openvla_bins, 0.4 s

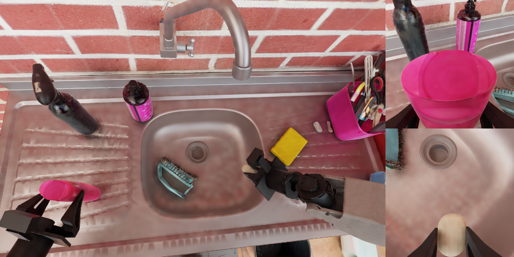R 175 129 653, -46 -6 89, 63 -72 28, 28. L -270 137 459, 19 -73 66, 96 26 2, 60. Camera 662, 10 -31 -94

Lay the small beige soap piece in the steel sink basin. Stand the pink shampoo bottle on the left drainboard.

105 131 168 129 128 129 49 128 127 127 129 129 126 127
